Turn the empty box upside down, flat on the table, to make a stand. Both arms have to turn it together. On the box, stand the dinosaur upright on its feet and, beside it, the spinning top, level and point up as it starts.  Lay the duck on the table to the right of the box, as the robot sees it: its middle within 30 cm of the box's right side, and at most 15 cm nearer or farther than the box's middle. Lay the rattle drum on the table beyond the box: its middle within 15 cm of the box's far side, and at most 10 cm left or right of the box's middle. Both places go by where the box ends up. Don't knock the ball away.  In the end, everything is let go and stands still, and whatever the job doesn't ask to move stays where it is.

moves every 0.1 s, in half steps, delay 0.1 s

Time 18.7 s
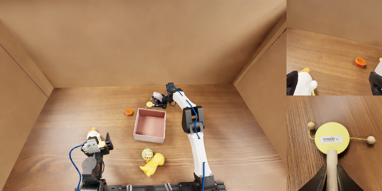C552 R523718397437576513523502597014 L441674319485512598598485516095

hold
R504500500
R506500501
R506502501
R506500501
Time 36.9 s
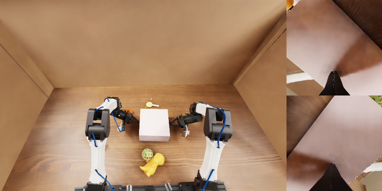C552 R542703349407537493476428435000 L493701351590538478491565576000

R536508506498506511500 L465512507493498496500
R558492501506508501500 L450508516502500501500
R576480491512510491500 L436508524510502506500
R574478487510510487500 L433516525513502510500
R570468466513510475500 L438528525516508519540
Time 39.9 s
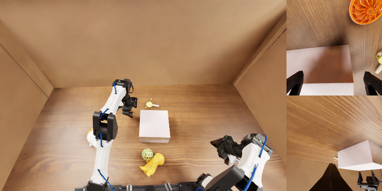C552 R593685313464578551420502440000 L485694367530595490525502597081

R512514481492504498500 L443534540517524553500
R509512485492502498500 L440534540516524554500
R506508490 L439530545517522555500
R503506495 L437528548519522556500
R503504499 L436526550520522555500
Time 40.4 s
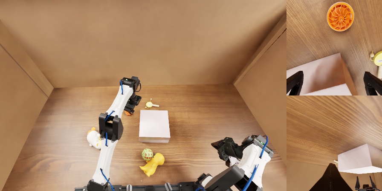C552 R595687311466581549419502441000 L485693372506600501543496590081

L438528539512514545500
L439534535510506534500
L441542534505502526500
L442546525501500524500
L444544522501498522500
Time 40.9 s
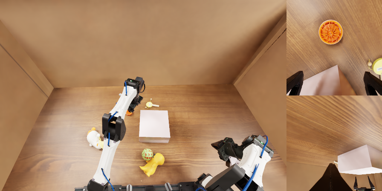C552 R595687311466581548419501441000 L483694376491599510552496585081

L445548520500498519500
L446542519500498519500
L447532517501498517500
L447520517502496515500
L448516515502496515500
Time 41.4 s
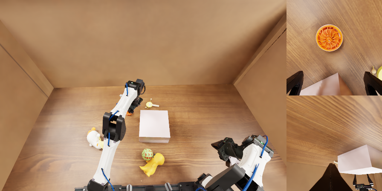C552 R595687311466581548419501441000 L482699377488599510554498584081

L450510516503494514500
L450508516503494514500
L450508516503494514500
L452508517503494514500
L459508513503496511500
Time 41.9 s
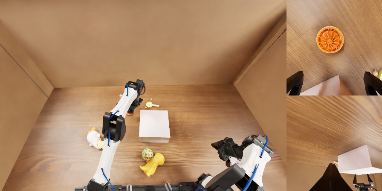C552 R595687311466581548419501441000 L481700377486598510554499584081

L466508510501496510500
L476508504499498506500
L492504502
L500504500
L503504499
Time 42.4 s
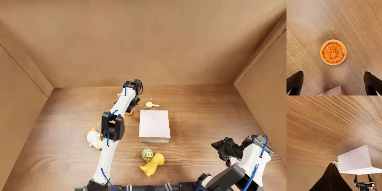C552 R595687311466581548419501441000 L476700379481598512553500585081

L504504500
L503504502
L502504501
L503506499
L501506498
L503504499
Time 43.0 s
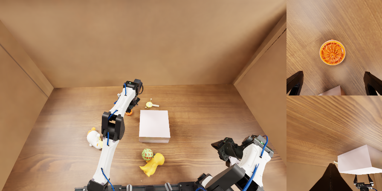C552 R595687311466581548419501441000 L476700379481597512553500585081

hold
hold
hold
L497512501499510497500
L494526501498520496500
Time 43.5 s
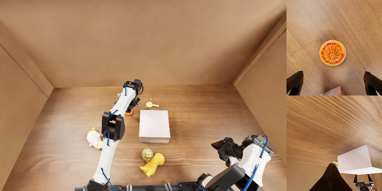C552 R595687311466581548419501441000 L476701379481597512554500584081

L487544499495528497500
L482534498496528495500
L485514498499522494500
L492498502503514495500
L498492503506508494500
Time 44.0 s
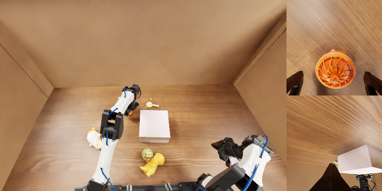C552 R595687311466581548419501441000 L473715379483598508565505576081

L500490504508504495500
L498488503505502496500
L495480504507502497500
L497484505508500495500
L495490504507500497500
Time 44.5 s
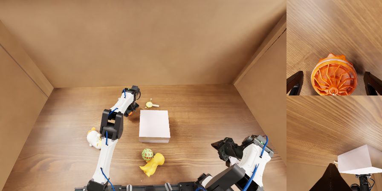C552 R595687311466581548419501441000 L473718380484598509567504574081

L496490502505500496500
L494494501
L496492500
L495492497
L495492497501498498495
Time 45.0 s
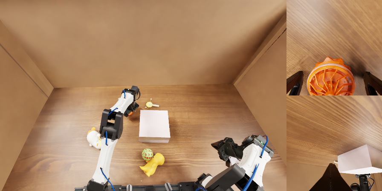C552 R595687311466581548419501441000 L473718381485598511567502574081

L495492497501498498495
L495492497501498498491
L495492497501498498491
L495492497501500498491
L493492496501500498491
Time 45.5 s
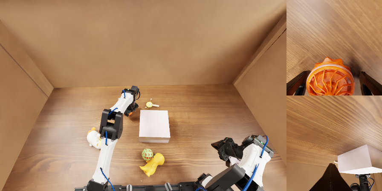C552 R595687311466581548419501441000 L473718381486598511567501574066

L497492498501500498491
L500492500502500501491
L502492501502500501491
L502492501502500501491
L503492502502500501491
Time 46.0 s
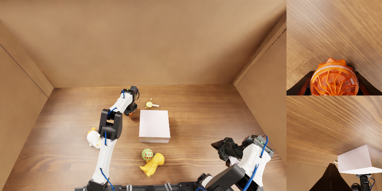C552 R595687311466581548419501441000 L473718380486598511566501575052

L502492501502500501491
L503492502502500501495
L502492501502500501495
L502492504503500499495
L500492504503500499506
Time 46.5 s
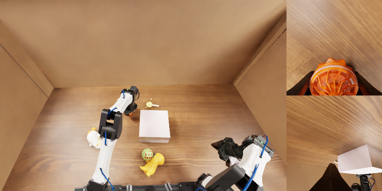C552 R595687311466581548419501441000 L473718380486598511566501575051

L501492503
L501494503
L501496503
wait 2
L499480502
L499462502
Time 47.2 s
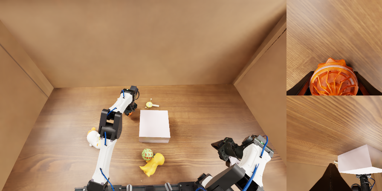C552 R595687311466581548419501441000 L472718380486598510566502575051

L502422504
L506392509508502498500
L512370491510508495500
L520366472512512491500
L538378446511518490500
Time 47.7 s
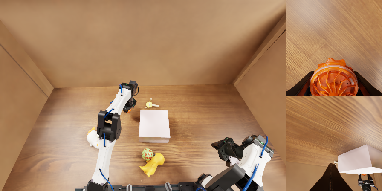C552 R595687311466581548419501441000 L472701377486598510567502574051

L559396424507522488500
L572440418496522491500
L574474426491518495500
L572496436489514498500
L553508453489508498500
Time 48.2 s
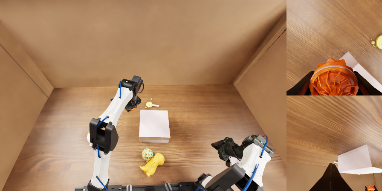C552 R595687311466581548419501441000 L482678364492598519576494565051

L555512456493506500500
L562516456493504503500
L575520447492506505500
L560522460494502506500
L548540468494500506500
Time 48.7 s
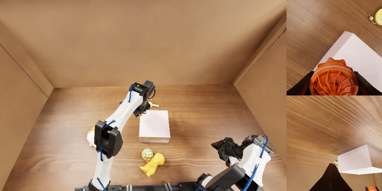C552 R595687311466581548419501441000 L496678355492598517581496558051

L539554475494498506500
L535562477494498506500
L535554482497500505500
L522554488495498504500
L510554495495498504500
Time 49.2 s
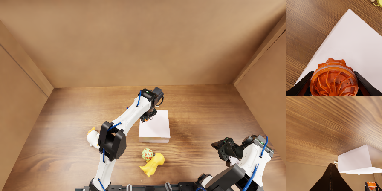C552 R595687311466581548419501441000 L503684350491598516583499556051

L505552496495496504500
L505548496495496504500
L505542496
L505540496
L505542496
